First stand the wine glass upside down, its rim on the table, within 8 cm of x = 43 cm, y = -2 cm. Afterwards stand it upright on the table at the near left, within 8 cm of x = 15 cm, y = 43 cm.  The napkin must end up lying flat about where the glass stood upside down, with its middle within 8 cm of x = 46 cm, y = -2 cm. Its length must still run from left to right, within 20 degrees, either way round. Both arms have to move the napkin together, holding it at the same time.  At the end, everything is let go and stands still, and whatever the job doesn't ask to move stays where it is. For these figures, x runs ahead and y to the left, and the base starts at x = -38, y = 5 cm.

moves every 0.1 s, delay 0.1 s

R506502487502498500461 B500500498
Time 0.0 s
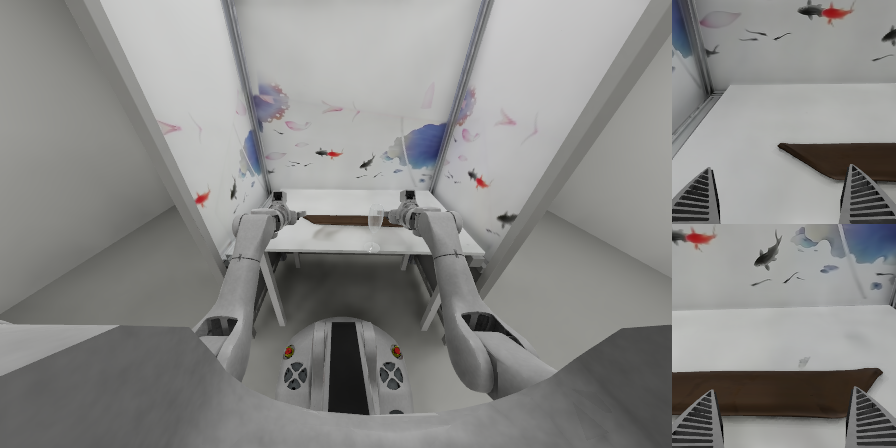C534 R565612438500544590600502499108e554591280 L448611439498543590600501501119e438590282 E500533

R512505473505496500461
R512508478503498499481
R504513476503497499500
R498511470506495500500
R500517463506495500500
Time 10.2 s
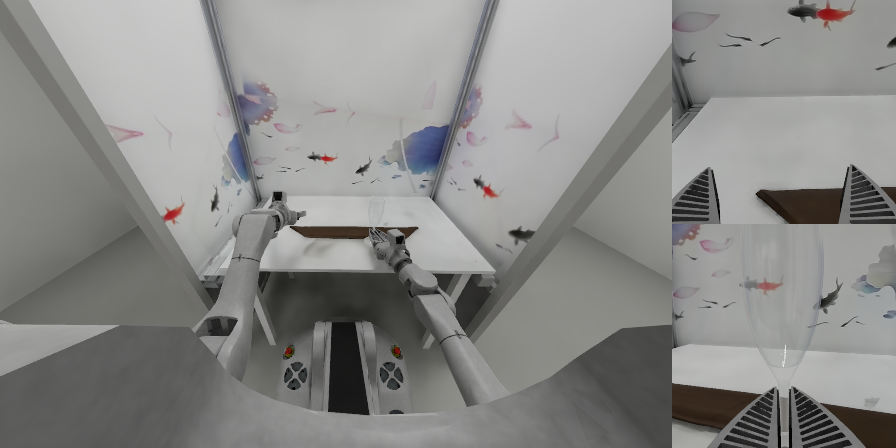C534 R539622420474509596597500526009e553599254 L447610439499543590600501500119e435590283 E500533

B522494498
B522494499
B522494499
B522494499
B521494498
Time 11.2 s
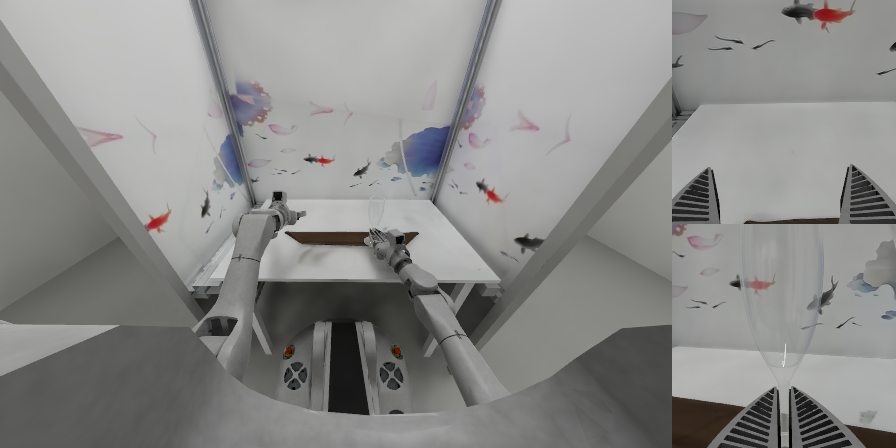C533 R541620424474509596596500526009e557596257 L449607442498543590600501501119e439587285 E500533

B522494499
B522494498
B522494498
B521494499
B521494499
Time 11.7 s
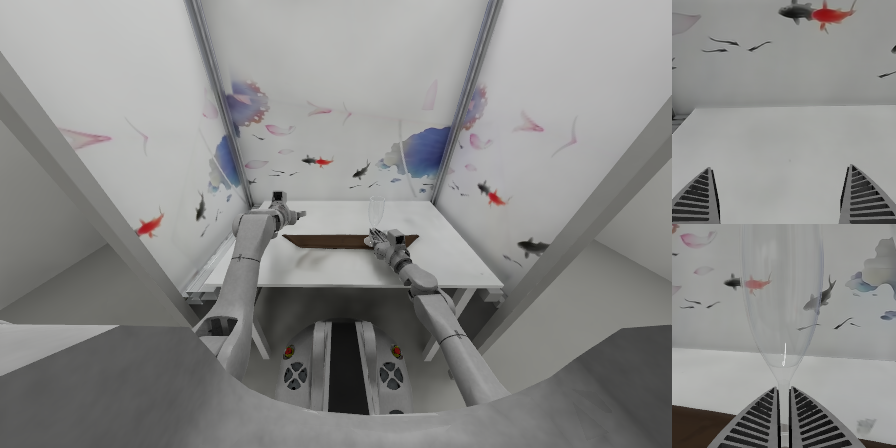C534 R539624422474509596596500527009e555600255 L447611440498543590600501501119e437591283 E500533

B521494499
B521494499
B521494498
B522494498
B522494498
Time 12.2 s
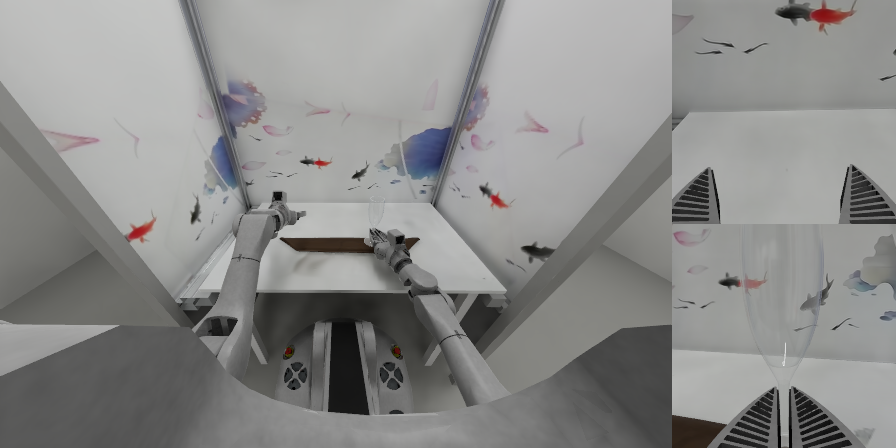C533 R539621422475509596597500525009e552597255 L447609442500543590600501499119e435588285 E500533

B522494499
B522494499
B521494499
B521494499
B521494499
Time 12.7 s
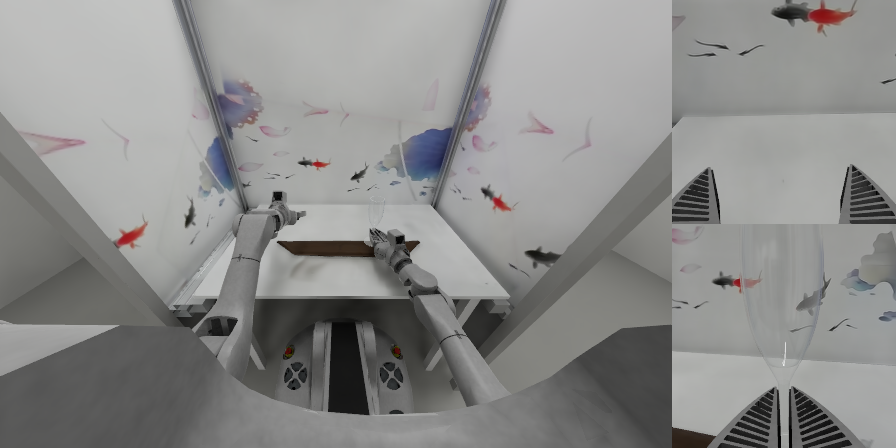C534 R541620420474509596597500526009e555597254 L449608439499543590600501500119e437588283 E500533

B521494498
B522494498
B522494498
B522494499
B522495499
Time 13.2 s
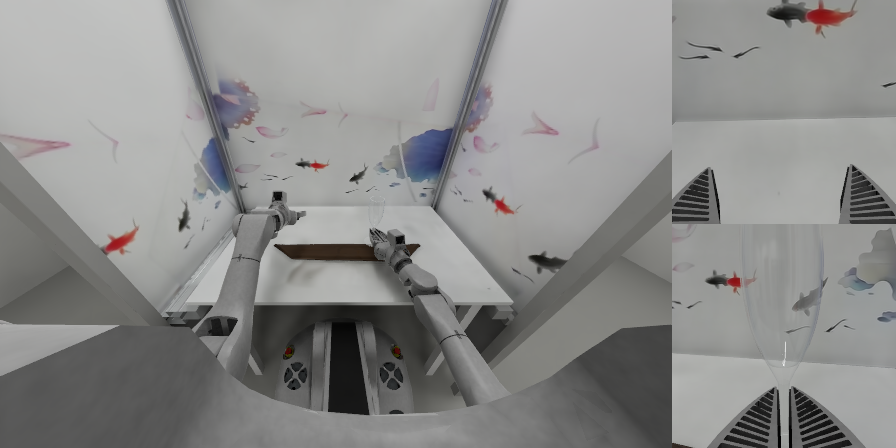C534 R540623418474509596596500526009e556599252 L448610437498543590600501501119e438590280 E500533

B521495499
B521495499
B521494498
B521494498
B517495499
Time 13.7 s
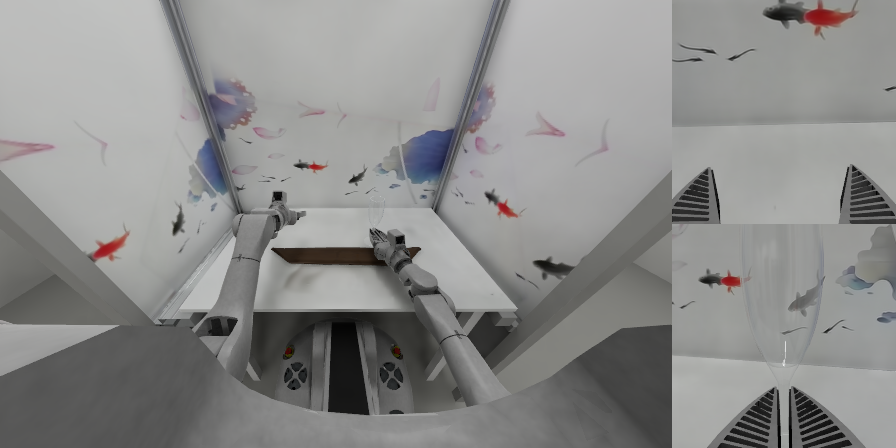C534 R540623422475509596597500525009e554599255 L448611441499543590600501500119e436591284 E500533

B512496500
B507497500
hold
hold
hold
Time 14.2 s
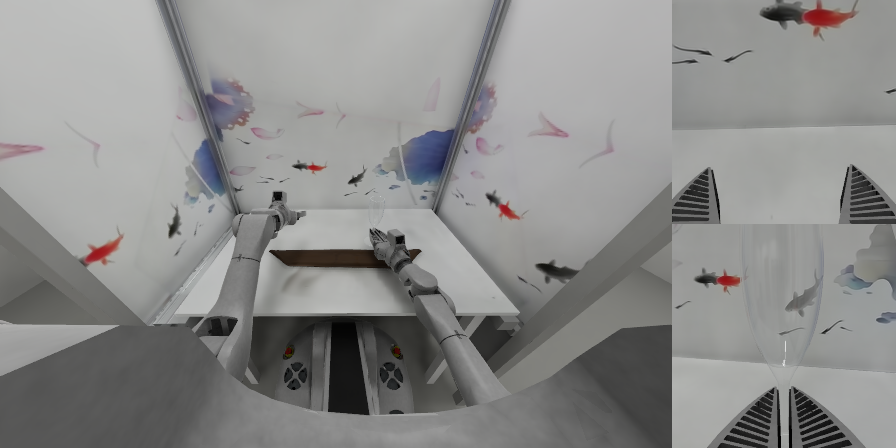C534 R541624423474509596597500526009e557600256 L449612442499543590600501501119e436591284 E500533

hold
R499492501503499493500 L501497495501504507495
R497484502505498485500 L503495490503508514495
R493480502506498482500 L500495488503510518492
R494481503506498482500 L499495488503509518492
R494483503506498481500 L498493488504509518492
R494482505507498481500 L501494488504509518492
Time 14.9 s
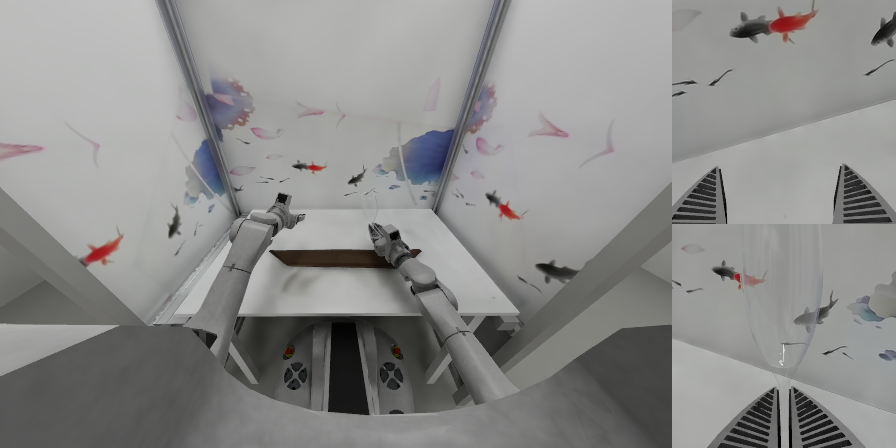C534 R540616424474507596591468527009e561601256 L451608436502538593594530486104e426590280 E500533

R493482505507498482500 L500494488504509519492
R493482506507499482500 L501494487504509518492
R493483506507499482500 L501494487504509518492
R493484507507499481500 L502495488504509518492
R492485507507499481500 L502494488505508518492
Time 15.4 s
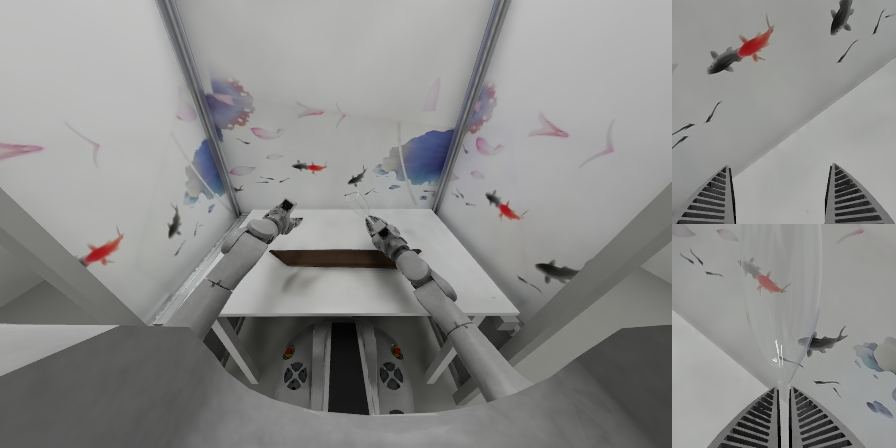C534 R536608426473504596572434523009e567600258 L453604430506531595575562475085e412585275 E500533

R492484507507499482500 L502494487505508519494
R492484508507499482500 L503494487504508519500
R492485508507499482500 L502494488504508518500
R492485508507499482500 L503494488505507518500
R492485508507500481500 L503495487505507518500
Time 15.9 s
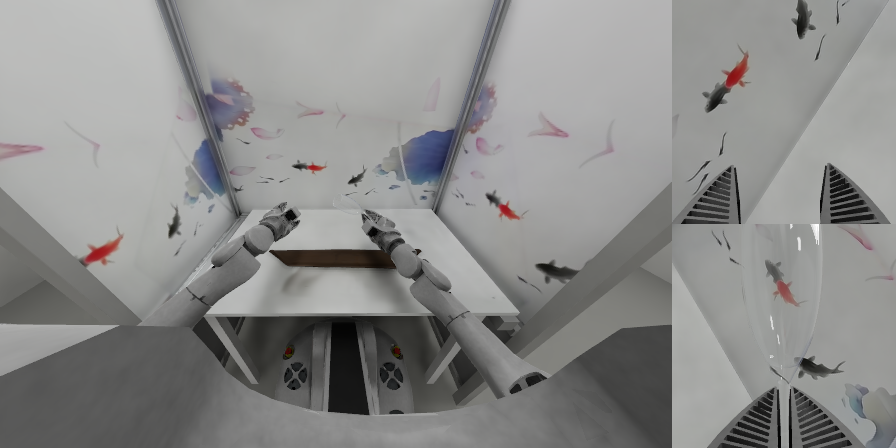C534 R531603429472503596548414517009e572600262 L454601424508526596550583473080e402578272 E500533

R492486509507500481500 L503495488505507518500
R491486509507500482500 L502495490505507519500
R492487509507500482500 L502496492505507518500
R492489509507500482500 L501497494506506518500
R492490509507500482500 L501499496506506518500
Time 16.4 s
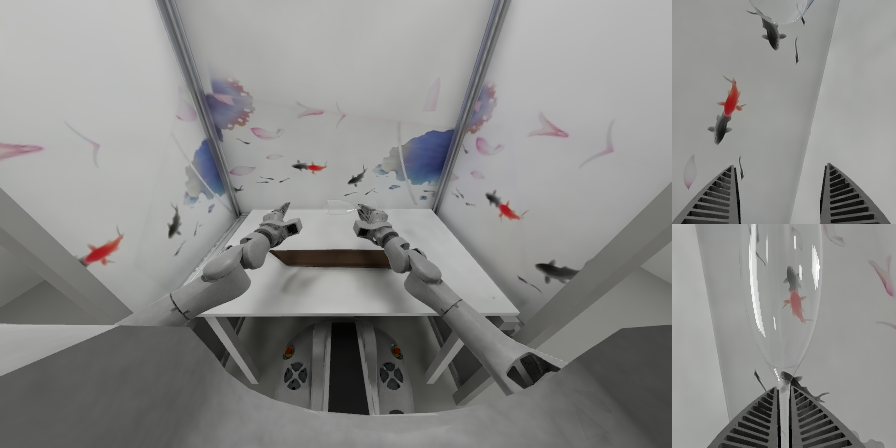C534 R526597432472501596517402506009e575598267 L456599419512520597517596478080e395571271 E500533

R491490509507500482500 L500500498505506518500
R492491509507500482500 L498499499506505518500
R492491510508501482500 L499499499506505517500
R492491510508501481500 L500500499506505517500
R492491509507501482500 L499500499506504518500
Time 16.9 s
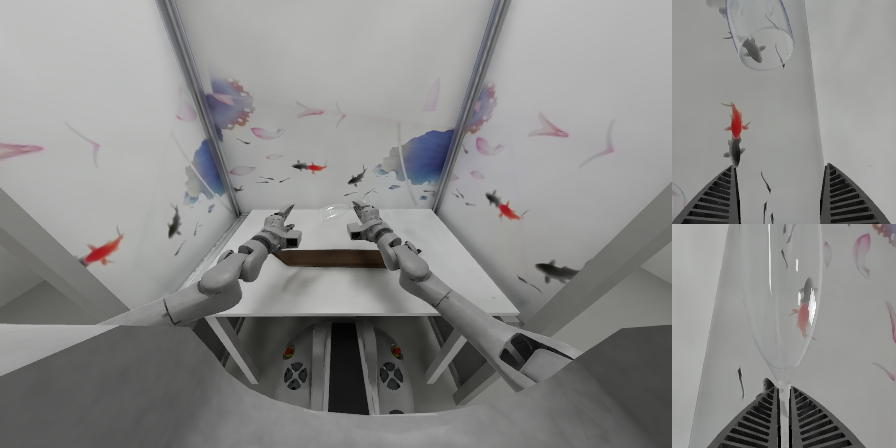C534 R520595435471498596483402493009e577596273 L457600418516515598485598488080e392565272 E500533

R493490509507501482500 L499500499506504518500
R492491509507501482500 L498500499506504517500
R493491509508501482500 L498501499506504517500
R493491509508501482500 L499502498506504518500
R493492509508501482500 L499502498506503518500
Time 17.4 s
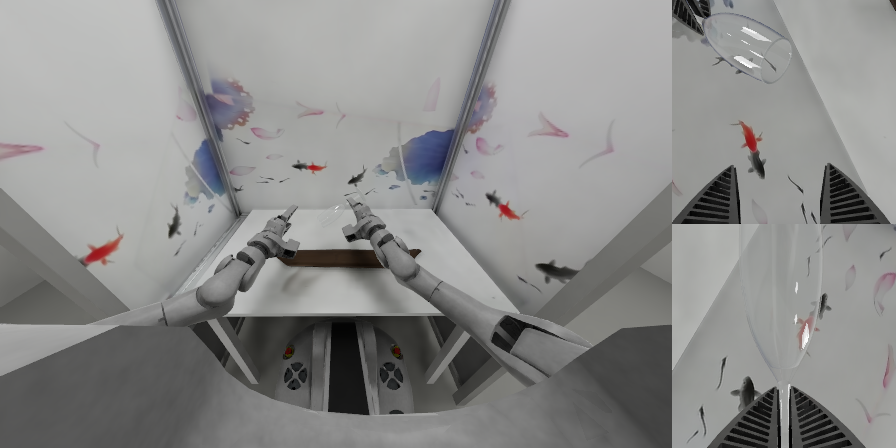C534 R514593439470496595449416481009e577593280 L458600416520508598451587503080e391562274 E500533

R493491509508501482500 L499503499506503517500
R494492508507501482500 L498502499507502517500
R494492508508501482500 L498502499507502518500
R494493508508501482500 L497502499506502517500
R494495507508502483500 L497501500506502517500
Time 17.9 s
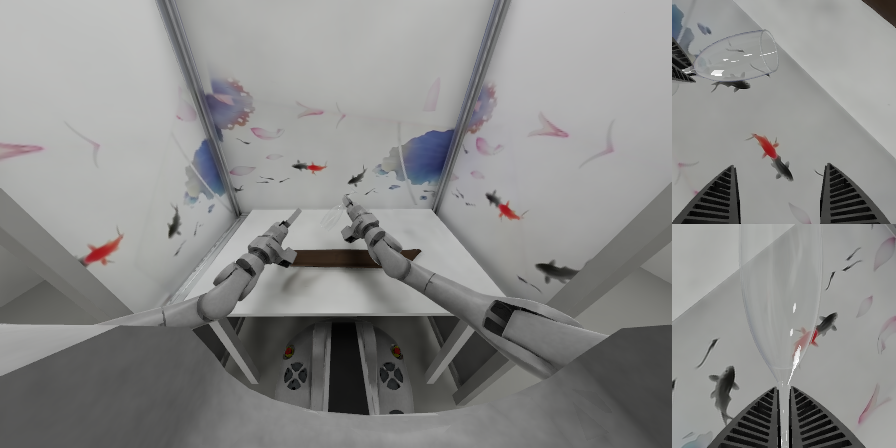C534 R511592442470495595424441473009e577591286 L458600415524502597427567516080e391562275 E500533

R493494506508502483500 L497502499507501517500
R492496506508501483500 L498503499507501517500
R493496506508501482500 L498502499507501517500
R494498505508502482500 L498501499507501517500
R494499505508501483500 L497502499507500516500
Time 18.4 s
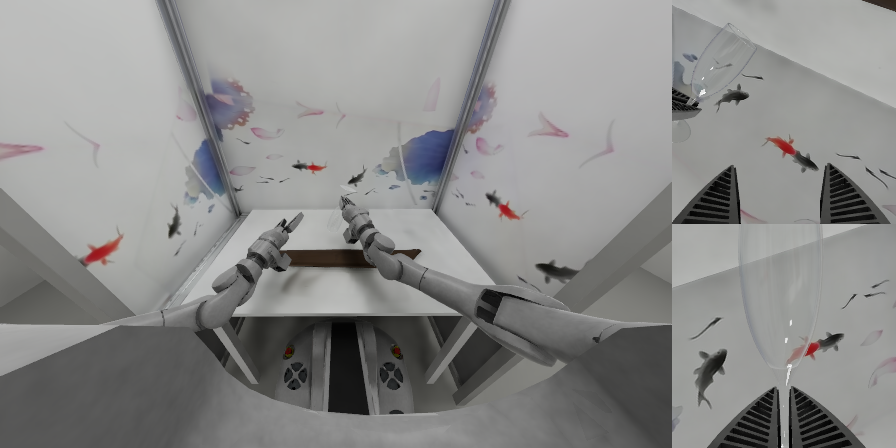C534 R508594444471493595410469470009e576588290 L459601413527497596412541525080e391562276 E500533

R494500504508501483500 L497502499508500516500
R495503504508502483500 L498501499508500516500
R495506503508501483500 L498501499508500516500
R496501502505500490500 L498501500504500509500
R498500502502500498500 L498501500502500505500
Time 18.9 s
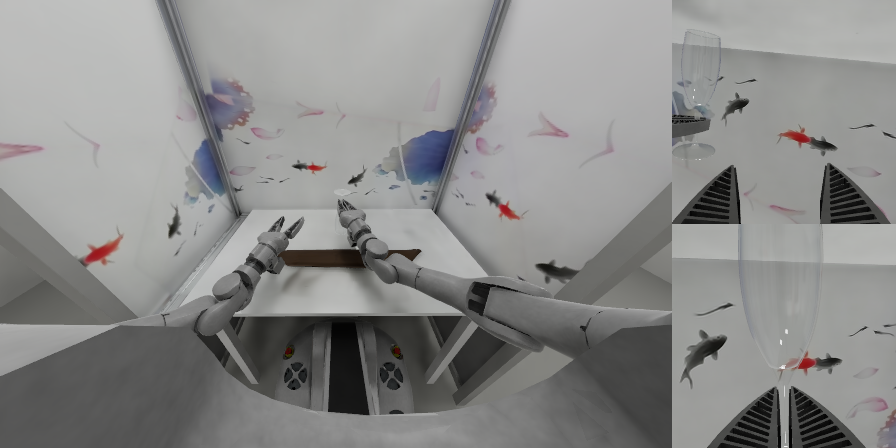C534 R506599445470491595405499470009e574587293 L458601412529492595405514530080e392563277 E500533

R496503500 L499501500503500505500
R495505498 L498502500502499505500
R494504498 L499501500502499504500
R494504498 L500501500502500504500
R494505497 L499502500501500504500
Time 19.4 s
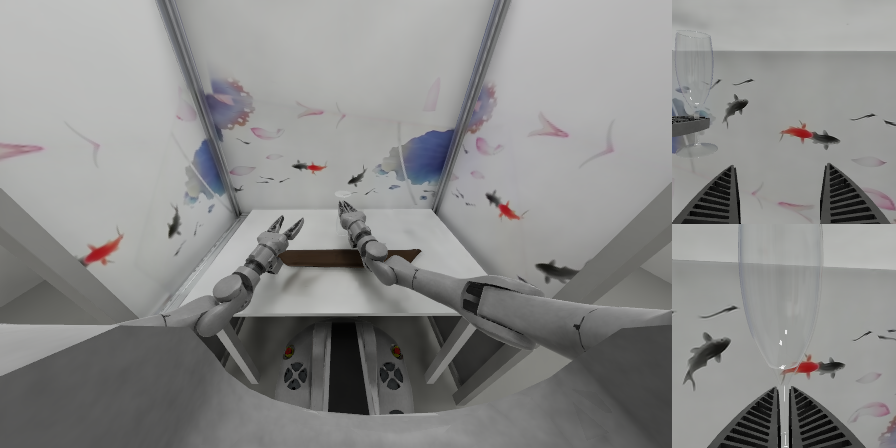C534 R507602446471491595404499471009e571587293 L458602412530490595405504530080e392563277 E500533

R494505497 L499501500501500504500
R494505497 L500501500501500504500
R494502497 L499502500
R494499497 L498503501
R494498497 L498502501
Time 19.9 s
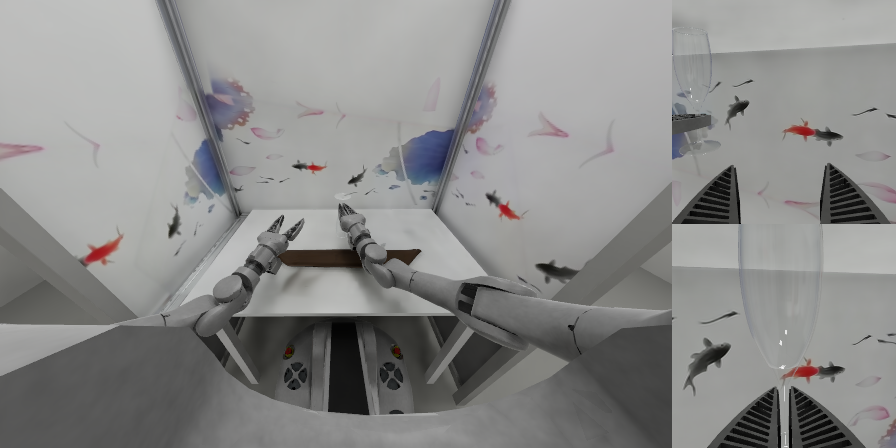C534 R507604446471491595404499471009e569587293 L459601412530490595405500530080e392563278 E500533

R495498497
R495498497
R495498497
R496498498
R497499499
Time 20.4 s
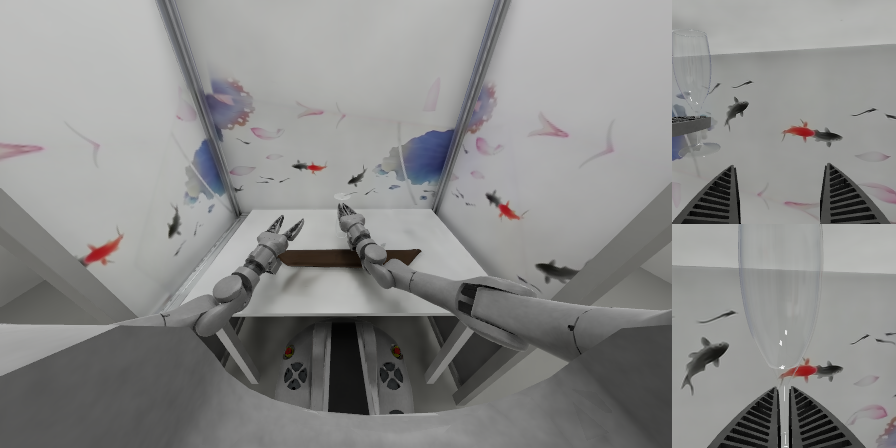C534 R506603445470490595405499470009e569587293 L458602412530490595405500530080e392563278 E500533

hold
hold
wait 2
R500504500
R500508500501501499500
R500508500
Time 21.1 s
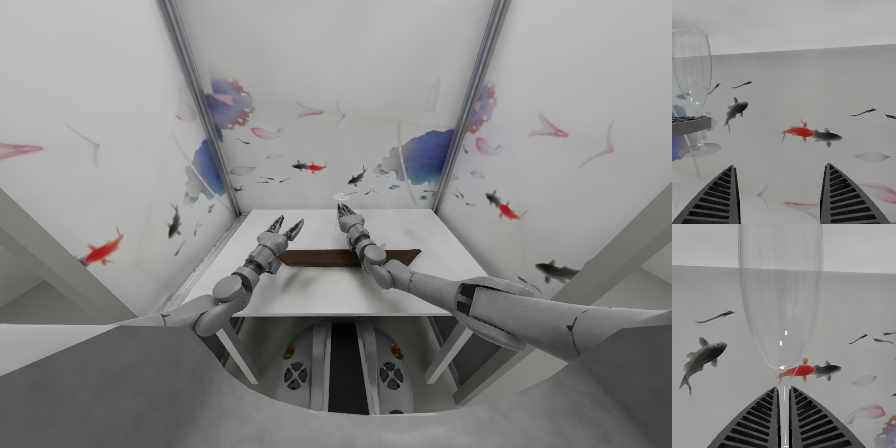C534 R506605445470490595405500470009e568587293 L458602412530490595405500530080e392563278 E500533

R499505500
R500506500
R500508500
R501507500499500499531
R501507501498500499531
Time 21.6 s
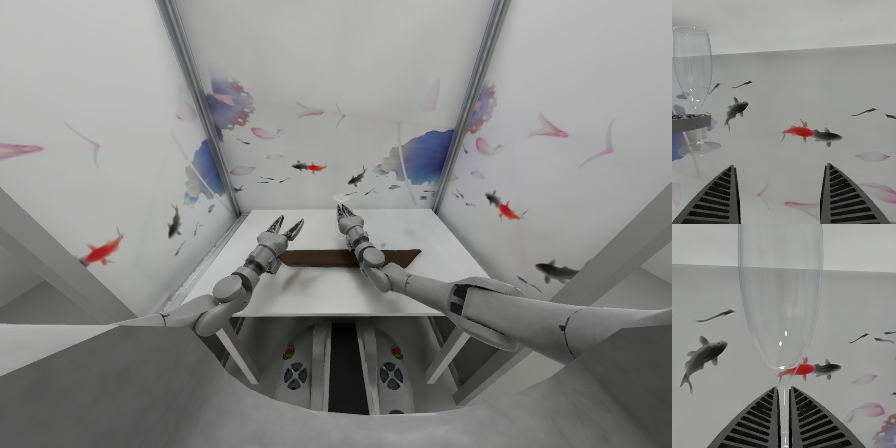C534 R505606445470489595405500470029e565587293 L458602412530490595405500530080e392563278 E500533

R502505501499500500517
R502504501
R502502501
R502501501
R502501501
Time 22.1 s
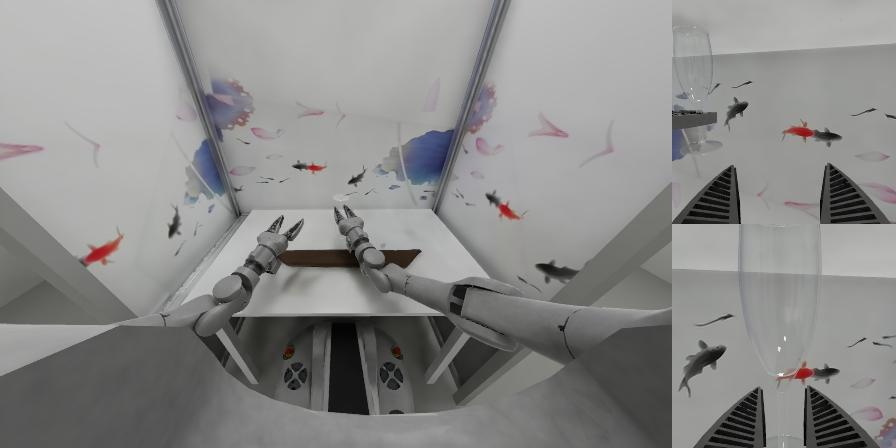C534 R505606445470489595405500470038e567588291 L458602412530490595405500530080e392563278 E500533

R507501487
R511501472
R510505471
R512506476 L515502504
R514503477 L529503508
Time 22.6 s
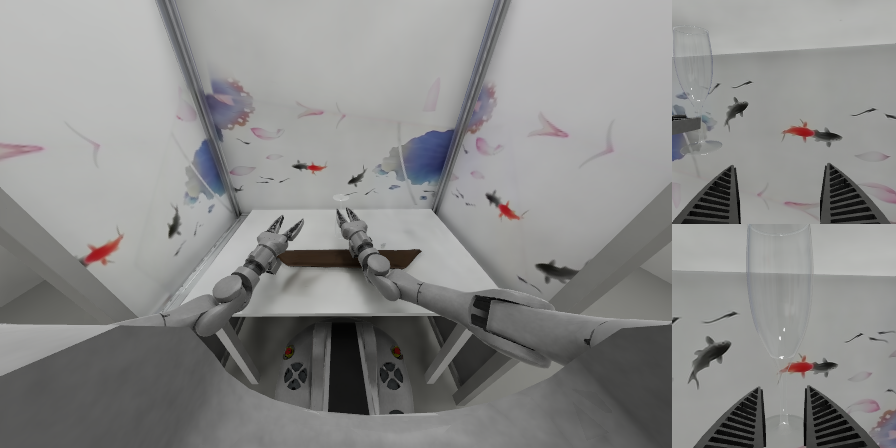C534 R509605434470489595405499470038e578590286 L462602413530491595405499530080e394565279 E500533

R515504476 L537502510
R510504484 L525500507
R514503487 L525500507
R521500487 L532501508
R527500486 L538501510
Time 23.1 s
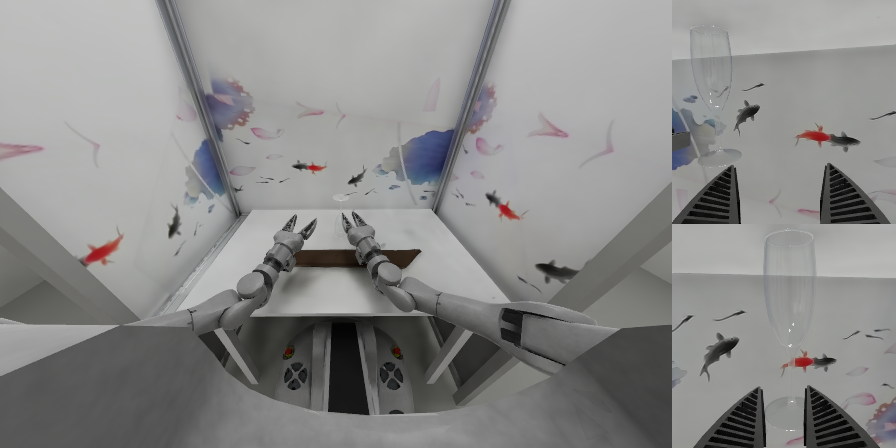C534 R516606426469489595405500469038e589590280 L477604417530491595405499530080e401570283 E500533

R520500492 L525500507
R523498494 L525500508
R529495493 L531502510
R532495491 L537501511
R521497494 L525499508
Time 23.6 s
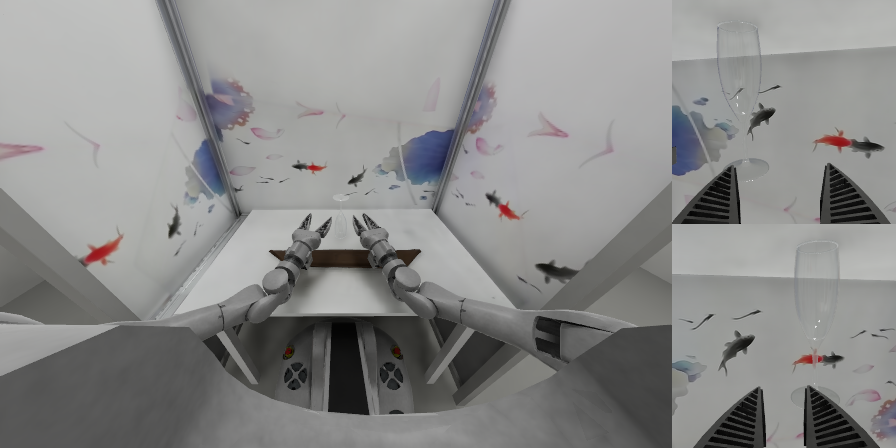C534 R527605422470490595405500470038e598587275 L489605421530491595405499530080e409575288 E500533

R522497494 L525500509501500499500
R527494493 L531503513
R532494491 L537502515
R522496494 L525499510
R524497493 L511498503
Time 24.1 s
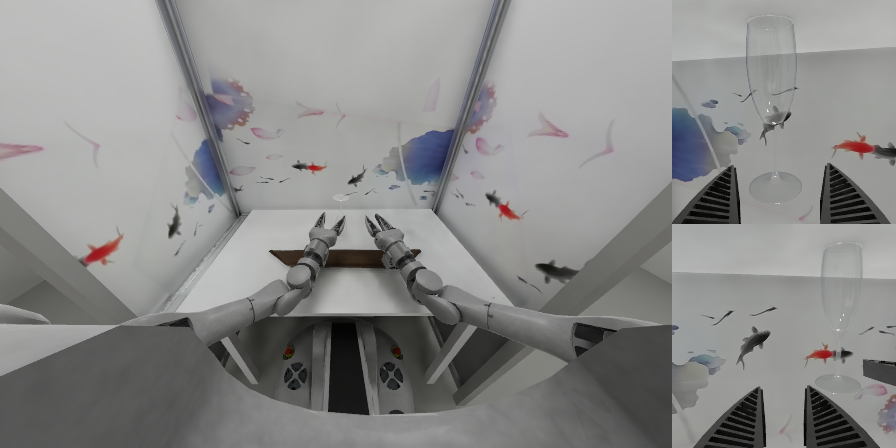C534 R539603418470490595405500470038e607584270 L502606426530490595405499530080e420579294 E500533

R529494492 L503499500
R530495492
R519497495
R516497495
R516495495
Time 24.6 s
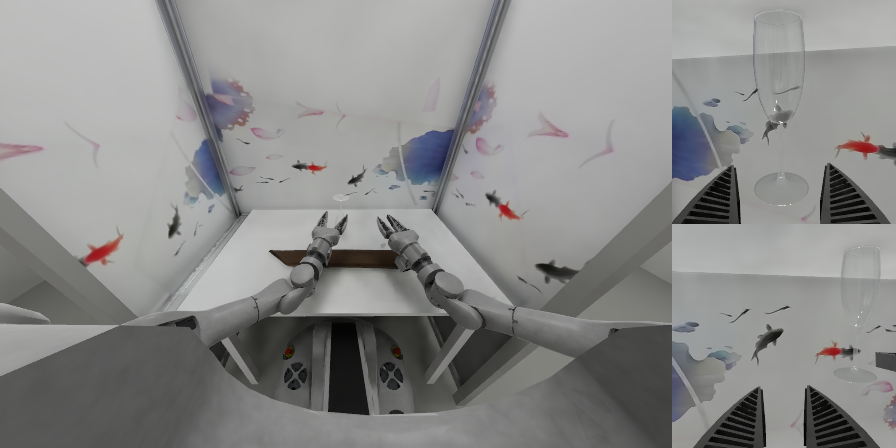C534 R549602415470490595405500470038e613580266 L503606426530490595405500530080e421579295 E500533

R516496496
R513496497
R510496497
R508497498
R508497499
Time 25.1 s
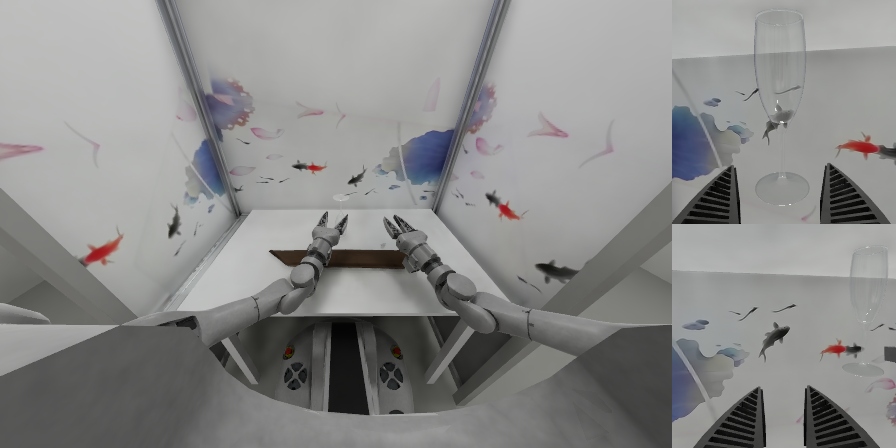C534 R555601413470490595405500470038e616577264 L503606426530490595405500530080e421579295 E500533

R508496499
R508497499
R507497498
R505497499
R503497500
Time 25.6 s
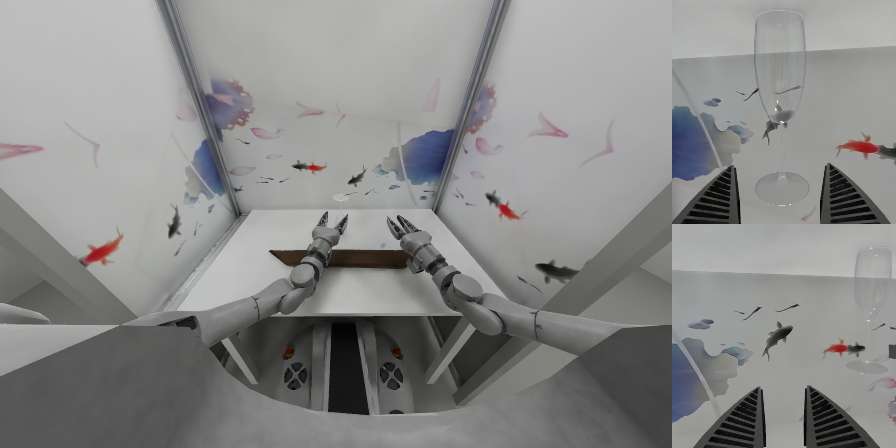C534 R558601412470490595405500470038e617576263 L503606426530490595405500530080e421579295 E500533

R501497501
R501497501
R501498500
hold
hold
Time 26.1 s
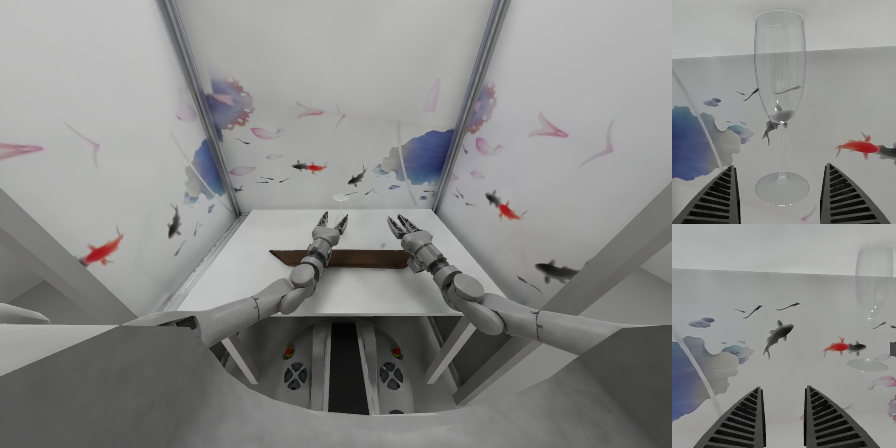C534 R558600412470490595405500470038e617576263 L503606427530490595405499530079e424579296 E500533

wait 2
L503500512500500500495
L506500524500500500495
L508497530500500499492
L508494531500500499492
L508493531501500499492
L508493530501500499492
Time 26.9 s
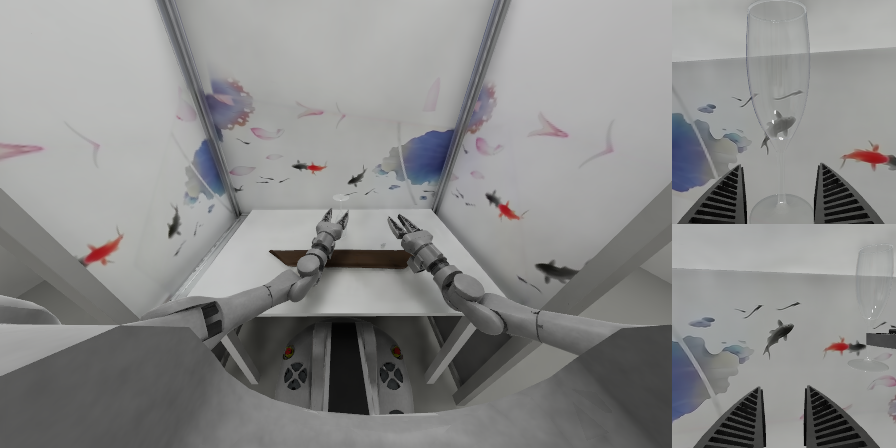C534 R558600412470490595405500470038e618576262 L507607441530491595405499530063e432577303 E500533

L507494522501500498492
L505494515501500498492
L502496507500500499492
L499495503500500499492
L498497502500500499492
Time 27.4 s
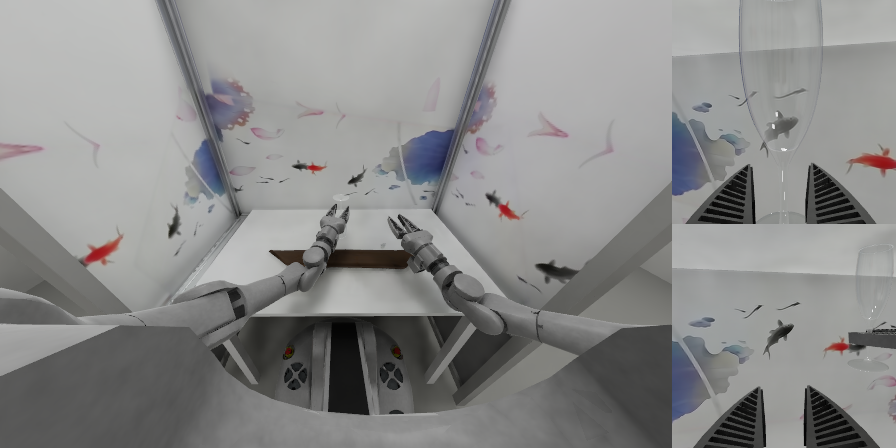C534 R558600412470490595405500470038e618576262 L509606446530490595405500530048e439575307 E500533

L497499502500499500492
L497499502500499500492
L498499501500500500492
L499499501500500500492
L499499501500500500492
